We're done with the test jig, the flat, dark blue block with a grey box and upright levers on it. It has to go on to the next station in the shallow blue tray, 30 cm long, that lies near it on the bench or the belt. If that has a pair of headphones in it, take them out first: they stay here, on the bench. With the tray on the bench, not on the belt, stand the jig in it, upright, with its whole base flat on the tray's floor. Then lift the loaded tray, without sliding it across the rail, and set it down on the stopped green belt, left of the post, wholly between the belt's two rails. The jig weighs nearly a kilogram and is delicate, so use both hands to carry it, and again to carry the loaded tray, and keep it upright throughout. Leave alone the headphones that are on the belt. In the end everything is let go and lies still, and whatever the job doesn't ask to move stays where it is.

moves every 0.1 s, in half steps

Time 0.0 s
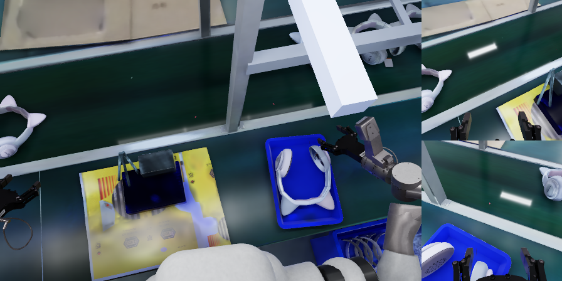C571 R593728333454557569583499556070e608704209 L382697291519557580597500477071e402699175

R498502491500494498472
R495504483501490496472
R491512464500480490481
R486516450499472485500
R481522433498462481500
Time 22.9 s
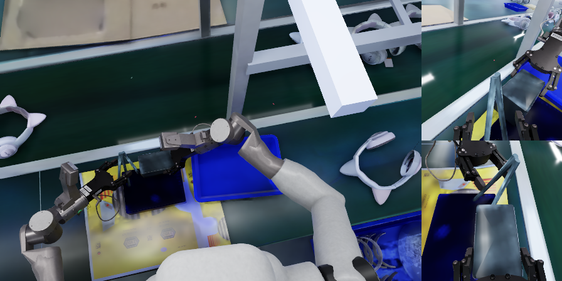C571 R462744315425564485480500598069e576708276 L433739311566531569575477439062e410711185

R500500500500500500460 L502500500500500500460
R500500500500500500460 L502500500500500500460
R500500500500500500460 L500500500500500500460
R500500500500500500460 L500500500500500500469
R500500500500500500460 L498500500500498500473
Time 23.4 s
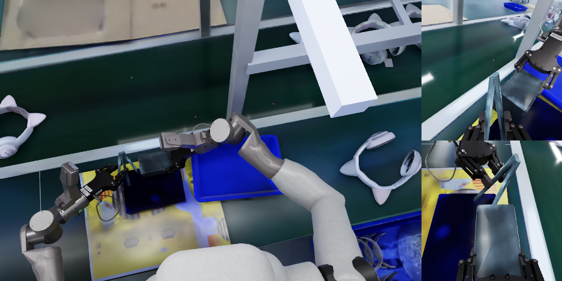C571 R462744315425564485480500598056e576708276 L434739311566531569575476439027e410711185

R500500500500500500460 L498500500500498500473
L498500500500498500473
hold
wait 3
R500494500 L498490500
R500486498 L498480500
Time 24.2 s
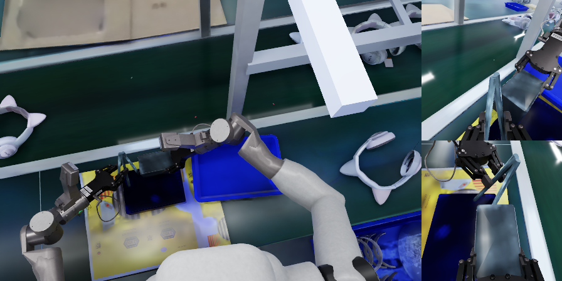C571 R462744315425564484480500598056e576708276 L433739310565531569576476439027e410711184

R501468496 L500462500502502500490
R500452498502502500490 L500446500
R511440498502504500490 L508434502504504501490
R519436498 L516432501504506501490
R538444504502504502490 L537440507504506501490
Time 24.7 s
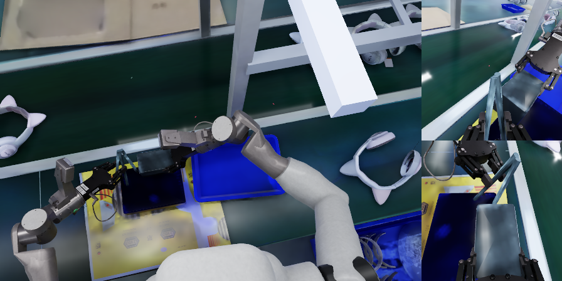C571 R465734313425565486483501598056e580706277 L436728310567532567574475438027e408710184

R553452509 L552448515504506501490
R577468513500506500490 L576464519504506499490
R590480518500506500490 L589476524504508499490
R602490520500506500490 L601486526502508500490
R606492521500506500490e585466472 L605488527502508500490
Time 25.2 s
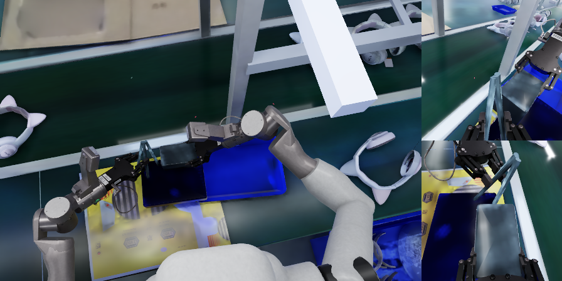C571 R484729317424564490487501599056e594703272 L455723315570532564571476434027e411714191

R607494524e585458472 L607490528502506500490
R607496526502504500490 L606492530
R607496528 L606492531504504499490
R606496530 L606492531
R606496530 L605494533
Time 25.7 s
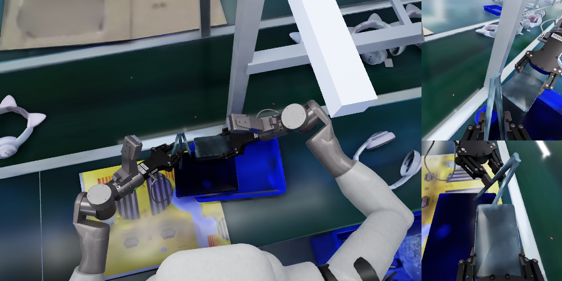C571 R510729324424564492489500599056e611694266 L481723322571532563570476432027e421720201

R606498530e551448482 L605494533
R596500528e544450486 L596496531
R589500526500502500490 L586498529
R567500520 L567498524502502500490
R554502515 L553500519
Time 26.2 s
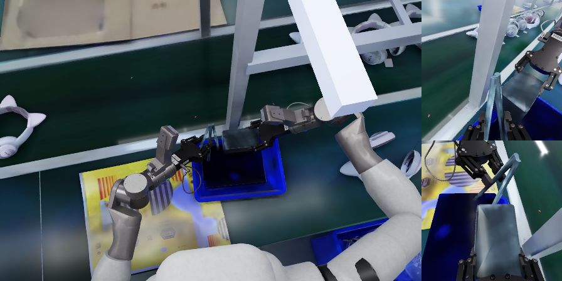C571 R531730329424564493490500600056e618685263 L502725328572532562569476432027e432724210

R533502511 L530500512
R519502506e511474504 L517500507
R507498504e509476504 L507496505
R505492503 L503492505
R502492502 L501490504
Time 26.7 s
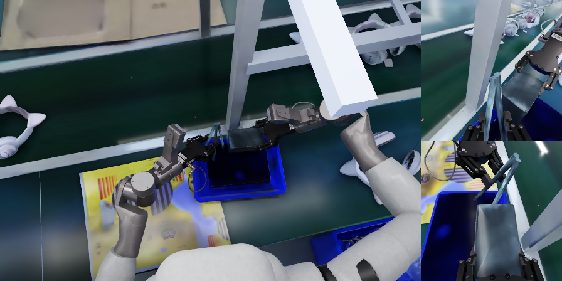C571 R534732330424564492490500600056e620682263 L505726329572532562569476432027e434725212

R502492500 L501492504
R502492500 L501492504
R502492502 L499492504
R500494502 L499494504
L500496502
